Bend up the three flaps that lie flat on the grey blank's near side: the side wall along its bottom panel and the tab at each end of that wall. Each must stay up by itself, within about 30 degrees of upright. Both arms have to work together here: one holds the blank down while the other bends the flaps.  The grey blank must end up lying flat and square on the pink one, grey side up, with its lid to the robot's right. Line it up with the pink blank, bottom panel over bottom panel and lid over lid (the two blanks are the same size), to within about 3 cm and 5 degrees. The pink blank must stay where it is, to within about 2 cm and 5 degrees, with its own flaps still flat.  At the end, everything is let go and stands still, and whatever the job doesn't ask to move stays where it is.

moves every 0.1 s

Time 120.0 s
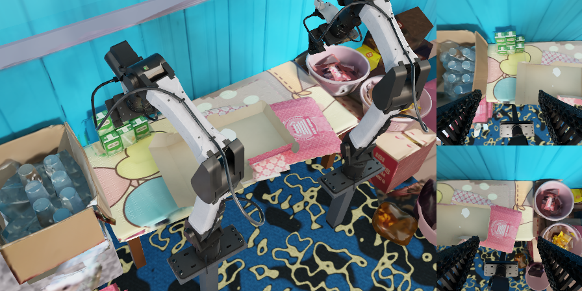C549 R579696523475589538585502553094 L448693449475587543588501548094

R491511497499499499486 L504511496500505500488
R481523494497499499486 L507521492500510500488
R474531491497499498492 L511528489501514501494
R473530492498501499485 L512522489504517503488
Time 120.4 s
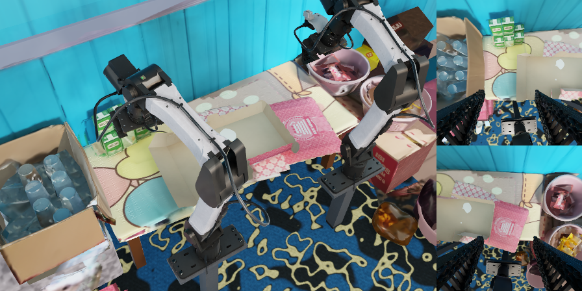C549 R572706520476592530582503557077 L450703445481590540591500542080

R474526495501502499485 L513518491506519504488
R475524496502503500493 L513518493507520504493
R475524496502503500486 L513521494506521503487
R475525496501504500486 L514522494506521503488
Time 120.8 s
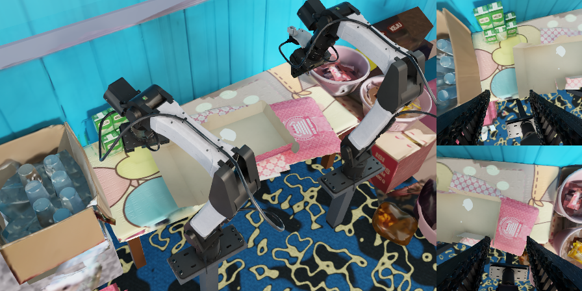C549 R564715517477594526581503559060 L453711441487589543596500530065

R474525497501504500492 L514521495506521504494
R473528497500503499485 L515522494506521504488
R472532498499503499486 L515522494506522503488
R472534498498503498493 L514522494506521503493
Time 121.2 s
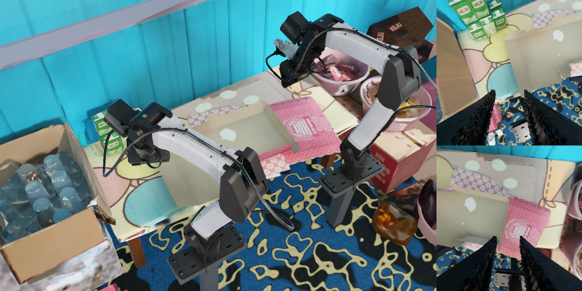C549 R555725514479595523580503560038 L457722437495589545599500511048

R472534497498503498486 L515523494506521503487
R471534496499502498486 L516523493506522503487
R472534496499502499492 L516523493506521503493
R473535496498502498485 L516523493506521502488
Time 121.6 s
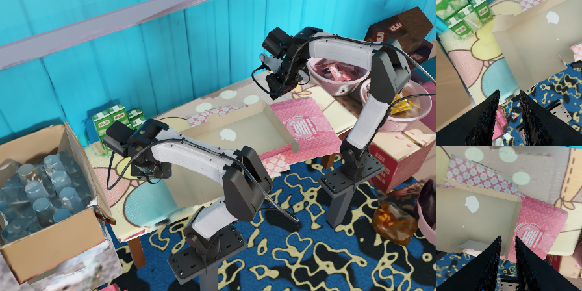C549 R545736511481596519579503561021 L460732433503589546600500494033

R472535496498503498486 L516524493506521502488
R472534495498502498493 L516524492506521502494
R474537494498502498489 L517526492506522502488
R477539495498502498489 L518529491506522501488
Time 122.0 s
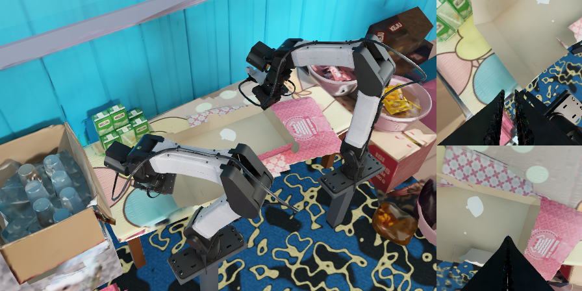C549 R536747509483597516579504561000 L464742429510588546597501476016

R482536496 L517526492506520501493
R488534498 L517526492506520500487
R493530499 L516525493505520500487
R496527500 L516524494505518499500
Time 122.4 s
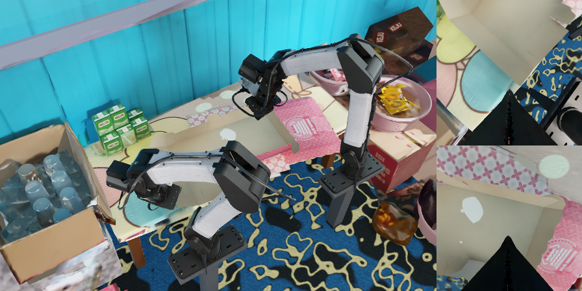C549 R533756508484598515579504561000 L467751426516588544592503461000

R497522500 L514517496505515499500
R498520500 L511508499505510499500
R499519500 L508502501504506498500
R501519499 L509499501503503497500
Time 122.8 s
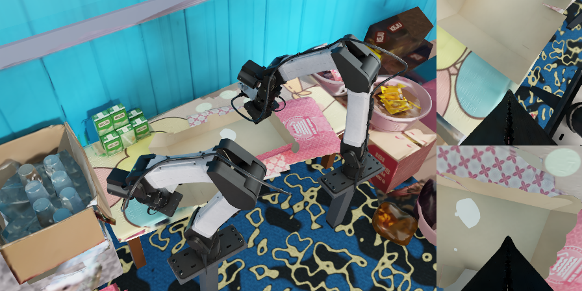C549 R532762508483597515580505560000 L468755425519588544587506451000

R502518498 L510499501503501495500
R502516498 L510499501503500495500
R502515498 L510499501503500495500
R502516498 L510499501502500495500
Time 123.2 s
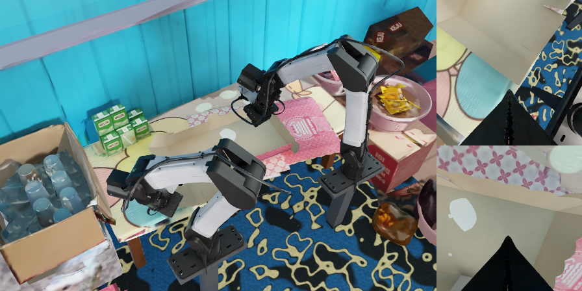C549 R532765508482597516580505560000 L468755425519587545586506450000

R503516497 L509498501501500495500
R503513497 L508498500501500496500
R503510497 L507499499500500496500
R503508497 L505500499
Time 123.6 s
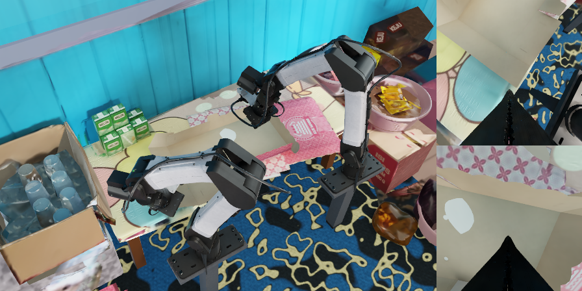C549 R531767508482597516580505560000 L469755425522586546587505450000

R504507497 L504500499
R505507496499500497500 L502500499
R505507496499500497500
R505507497499500497500
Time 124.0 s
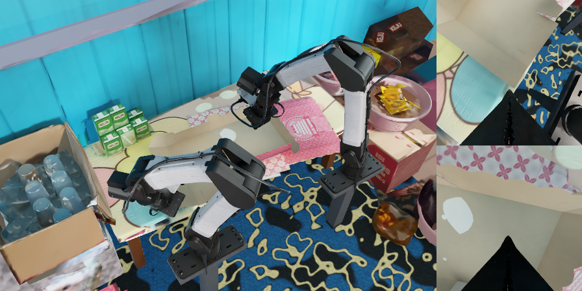C549 R532768508483597515579505560000 L470755425523586546587503450000

R504504498
R502502499
hold
hold
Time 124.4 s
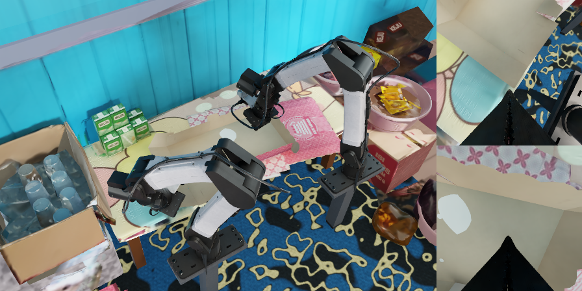C549 R532769508484597515580504560000 L470755425523586546587503450000

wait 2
R501503500
R501506500
R501509500
R501511500
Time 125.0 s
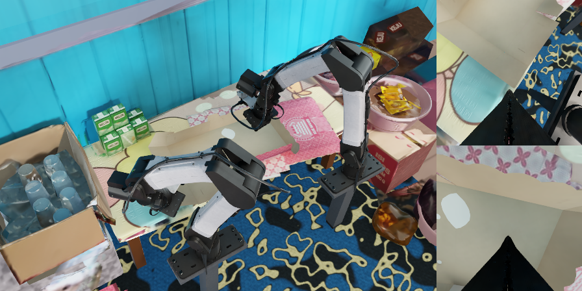C549 R532770508484598515580504560000 L470755425523586546587503450000

R501510500
R501508499
R501508499
R501508500
R501508500
R501508499
R501508499
R501508500
R501508500
R501508500
R501508499
R501508499
R501508499
R501508499
R501508500 L497509498
R501508499 L495518497
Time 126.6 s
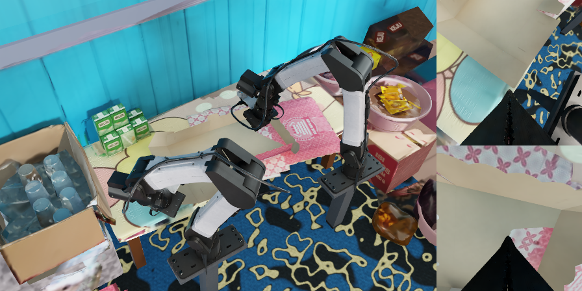C549 R532770508484597516580503560000 L471756425524586546587502451000

R501508499 L493526496
R501508499 L489529497500500503500
R501508500 L490525505501500505500
R501508500 L493522513501501506500
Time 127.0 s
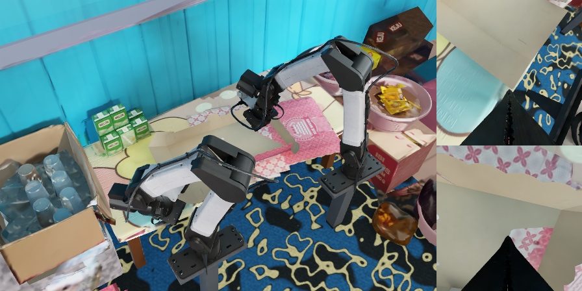C549 R532770508484597516580503560000 L471764424526585546587500451000

R501508500 L498515517501501506500
R501508500 L501510518501500504500
R501508499 L503494515501498503500
R501508499 L504480515501497503500
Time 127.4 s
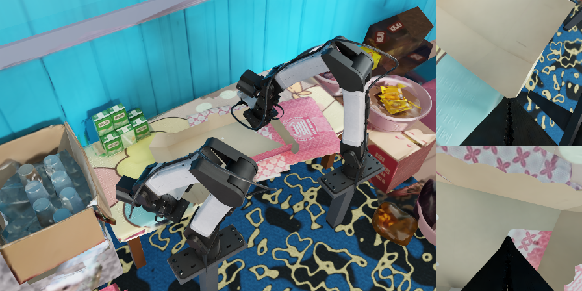C549 R532770508484597516580503560000 L473766427524587544586502449000

R501508499 L507468520502497502500
R501508498 L508463523502497499500
R501508498 L502463530501496498500
R501508498 L498466535501495498500
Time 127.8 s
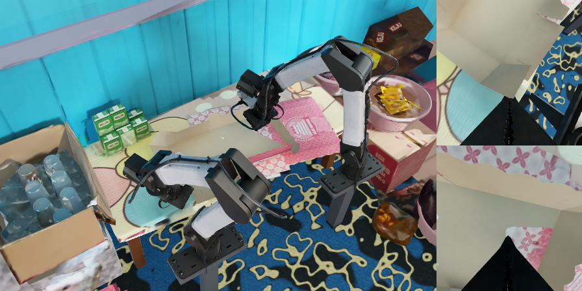C549 R532770508484597516580503560000 L475758433522587545585505448000

R501508498 L492474539500495498500
R501508498 L485482541500495498500
R501508498 L481491536500495499500
R501508498 L478494532502495503500
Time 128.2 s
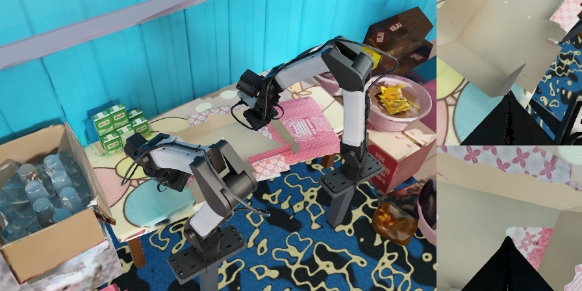C549 R532770508484597516580503560000 L475753443527587542586498449000

R501508498 L483494519504496505500
R501508498 L489493509504497505500
R501508498 L498494502505501511514
R501508498 L507496498506504517509
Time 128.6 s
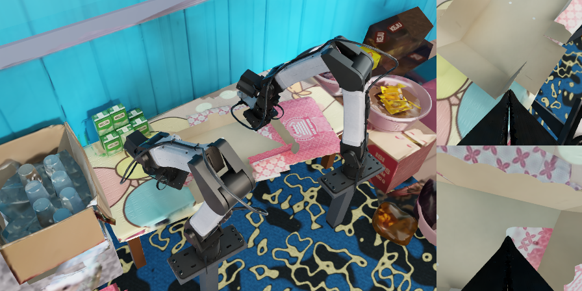C549 R532770508484597516580503560000 L475753444524587543586501449007

R501508498 L514499495506506522513
R501508498 L515501495505506523505
R501508498 L511502496504504523512
R501508498 L508502497504503523509
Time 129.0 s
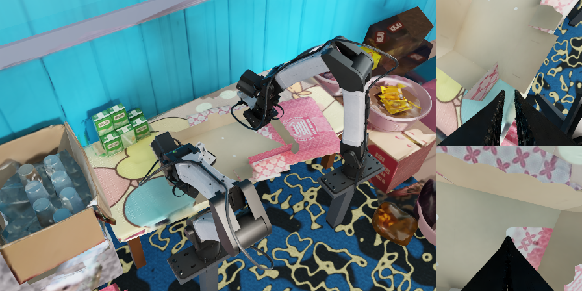C549 R532770508484597516580503560000 L484754439512589543577519439021

R501508498 L508501498505502524513
R501508498 L507500500506500524509
R501508498 L508500502508498523505
R501508498 L507500504510496522500
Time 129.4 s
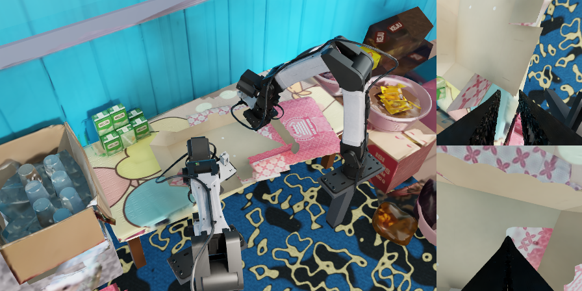C549 R532770508484597516580503560000 L493756436499588547561537430032

R501508498 L507500506512494522500
R501508498 L506498510514492522500
R501508498 L507495513517490521500
R501508498 L507494515519489520500
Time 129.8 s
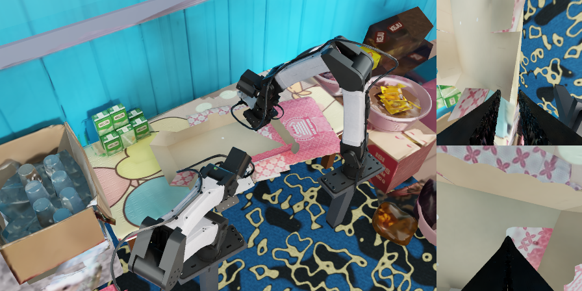C549 R532770508484597516580503560000 L501759435485585551544552426032

R501508498 L509493517522490519500
R501508498 L513491519524491517500
R501508498 L518489521526494514500
R501508498 L524487522527496511500
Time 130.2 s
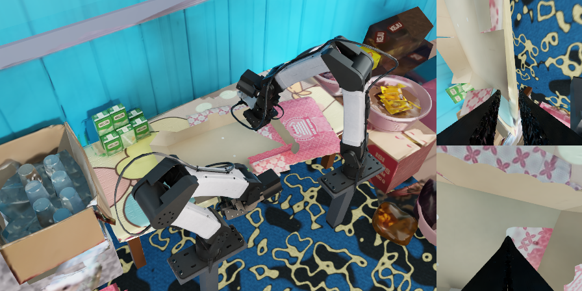C549 R532770508484597516580503560000 L503763434464574557524566429032

R501508498 L524483523525496503500
R501508498 L522487524520496494500
R501508498 L517493522516496490500
R501508498 L515499519511497492500
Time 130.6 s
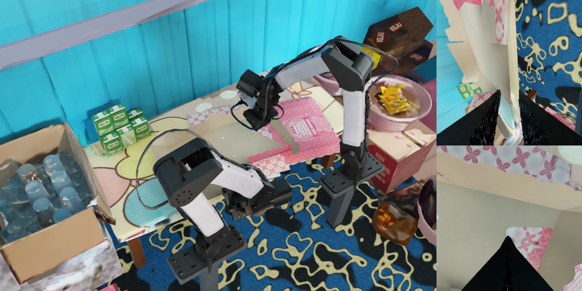C549 R532770508484597516580503560000 L507763437462568563524573436032

R501508498 L511500516509498494500
R501508498 L507502514507499496500
R501508498 L505502513506500496500
R501508498 L503504512504500497500
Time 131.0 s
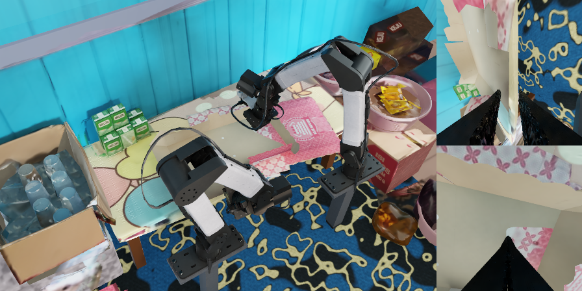C549 R532770508484597516580503560000 L508765439463568563529573438032

R501508498 L504503511503501497500
R501508498 L506504510504501498500
R501508498 L506504509504501498500
R501508498 L506502508504501498500
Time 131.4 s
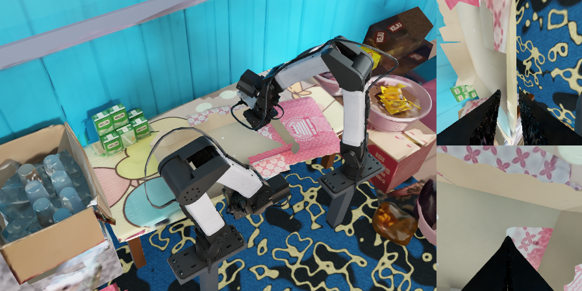C549 R532770508484597516580503560000 L508767439463569562529572437032

R501508498 L505500508505501498500
R501508498 L505498508505500498500
R501508498 L504498507505500499500
R501508498 L504497507505500499500
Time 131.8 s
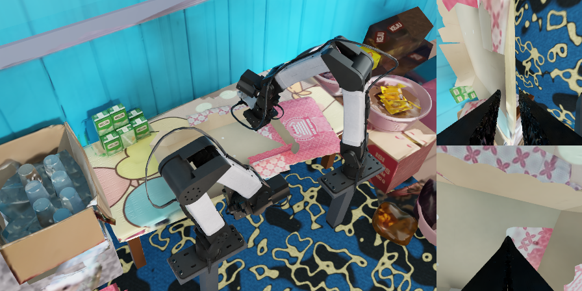C549 R532770508484597516580503560000 L508767440464569563529572437032

R501508498 L504497507505500499500
R501508498 L503497507504500499500
R501508498 L502496506504500500500
R501508498 L500497504503500501500
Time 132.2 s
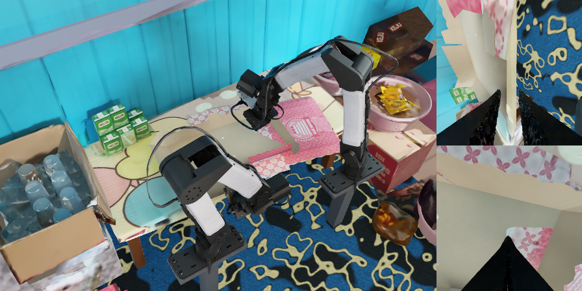C549 R532770508484597516580503560000 L509767441465568564530573439032

R501508498 L499497502
R501508498 L499498501
R501508498
R501508498
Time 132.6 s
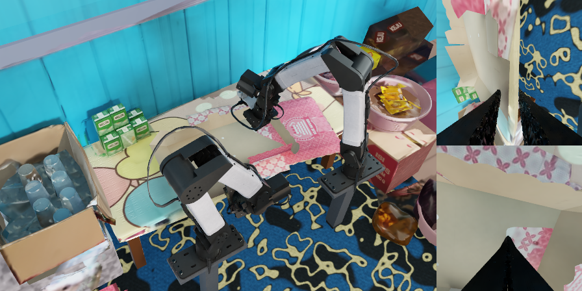C549 R532770508484597516580503560000 L509767441464567565530574440032

R501508498
R501508498
R501508498 L498500504
R501508498 L496500509
R501508498 L494500514
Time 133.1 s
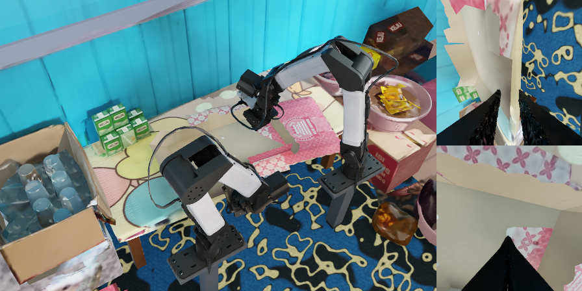C549 R532770508484597516580503560000 L507767443462567564529574440032

R501508498 L495499516
R501508498 L499495514501502497500
R501508498 L503492512501503496500
R501508498 L504485512500503496500
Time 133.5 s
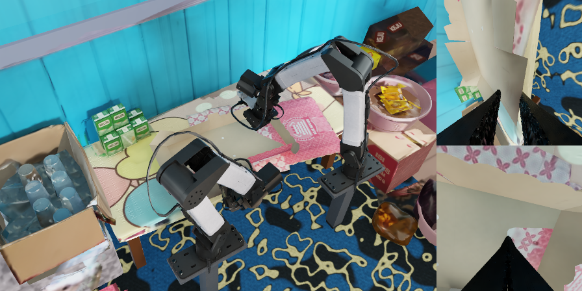C549 R532770508484597516580503560000 L504765446461566564528575440032

R501508498 L503480512500502496500
R501508498 L501472518500502496500
R501508498 L501466523500503496500
R501508498 L497467529499503497500
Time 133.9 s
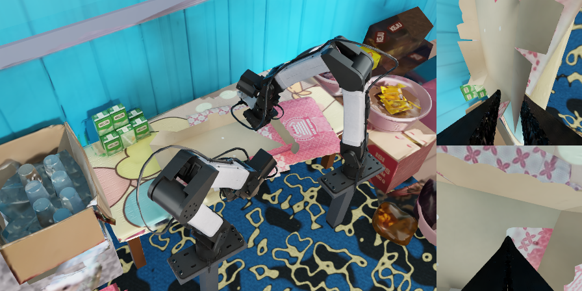C549 R532770508484597516580503560000 L501758452461565565530576442032

R501508498 L496472531498504497500
R501508498 L496480532497505498500
R501508498 L499484534499506496500
R501508498 L505487532501507495500
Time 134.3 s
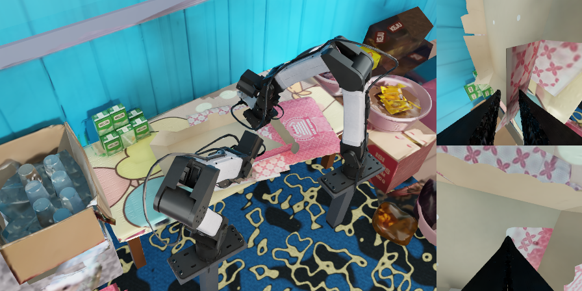C549 R532770508484597516580503560000 L495754458458567561529574439032

R501508498 L508490530502507495500
R501508498 L519490515504506494500
R501508498 L527489502505505493500
R501508498 L537488496505503493500
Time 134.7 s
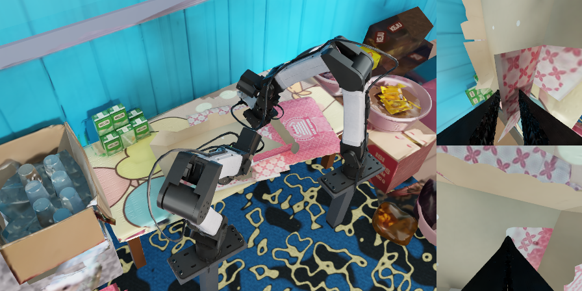C549 R532770508484597516580503560000 L498754460461568562525573437032

R501508498 L541487493505501494500
R501508498 L540486494504497494500
R501508498 L537490493503495495500
R501508498 L534499491502493496500
